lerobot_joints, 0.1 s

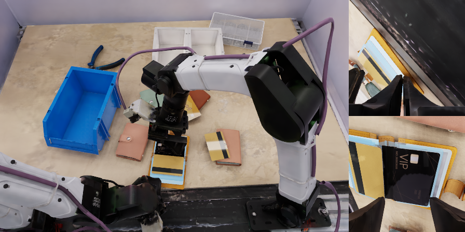R joints 47 115 80 -55 -19 -38, 204 -33 36, -25 22 -94, 96 -7 -27, 60. L joints -88 84 21 11 -18 69, 90 23 16, 32 -57 -76, -37 66 -65, 0. Camera -119 -15 702, 53 -2 -85, -4 -100 0
{"right_j1.pos": 46.7, "right_j2.pos": 115.4, "right_j3.pos": 80.5, "right_j4.pos": -55.4, "right_j5.pos": -19.0, "right_j6.pos": -37.6, "right_grip.pos": 72, "left_j1.pos": -88.5, "left_j2.pos": 83.9, "left_j3.pos": 20.6, "left_j4.pos": 11.1, "left_j5.pos": -18.4, "left_j6.pos": 69.1, "left_grip.pos": 0}

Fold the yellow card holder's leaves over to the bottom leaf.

{"right_j1.pos": 47.7, "right_j2.pos": 113.7, "right_j3.pos": 78.7, "right_j4.pos": -50.6, "right_j5.pos": -15.5, "right_j6.pos": -36.7, "right_grip.pos": 71, "left_j1.pos": -88.5, "left_j2.pos": 84.1, "left_j3.pos": 21.5, "left_j4.pos": 8.7, "left_j5.pos": -18.9, "left_j6.pos": 68.4, "left_grip.pos": 0}
